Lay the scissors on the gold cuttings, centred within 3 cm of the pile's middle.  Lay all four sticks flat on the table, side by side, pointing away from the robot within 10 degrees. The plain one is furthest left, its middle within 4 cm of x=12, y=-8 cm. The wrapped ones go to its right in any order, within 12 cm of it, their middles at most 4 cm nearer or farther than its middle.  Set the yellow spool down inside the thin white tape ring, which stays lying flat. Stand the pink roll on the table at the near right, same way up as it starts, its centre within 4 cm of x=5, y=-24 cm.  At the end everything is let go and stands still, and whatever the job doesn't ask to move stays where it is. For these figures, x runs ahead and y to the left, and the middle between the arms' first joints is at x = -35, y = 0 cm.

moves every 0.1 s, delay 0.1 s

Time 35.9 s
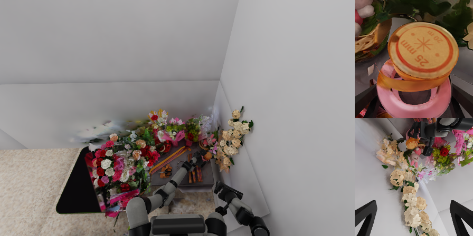C548 R564718321498563577413461530089e573732215 L557800404569556545554501416075e475751312

hold
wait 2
L501500492500501500490
L502501485500503500490
L502503475500504500490
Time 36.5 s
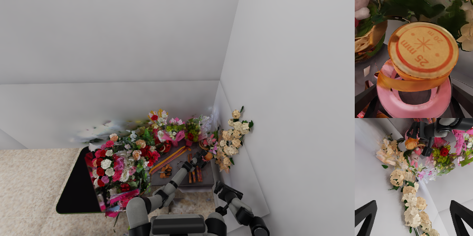C548 R564718321498563577413461530089e573732215 L559799402570556544552501415075e474752311

L499505469499505500490
L500506464499506500490
L500506464500506501490
L500505463500506501490
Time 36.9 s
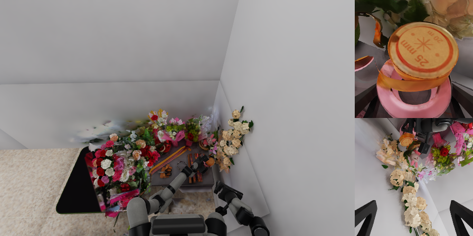C548 R564718321498563577413461530089e573732215 L561799389574555538545501411075e469757305

L501504464499506500490
L500504468500505500490
L500504470500505501490
L500505478500503501490
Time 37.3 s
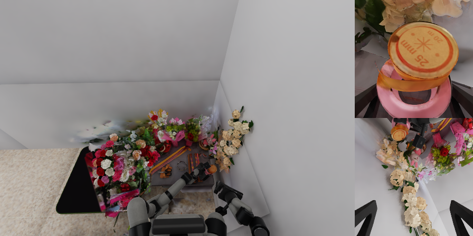C548 R564718321498563577413461530089e573732215 L563800375577555532537501407075e463761300

L499506487500502500490
L498508494
L499509497
L500505500500500500516
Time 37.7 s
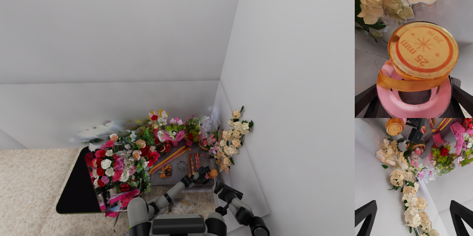C548 R564718321498563577413461530089e573732215 L563802369578556529534500406075e461763297

L499503501500500501516
L499501502501500501512
L499501502
L499501501
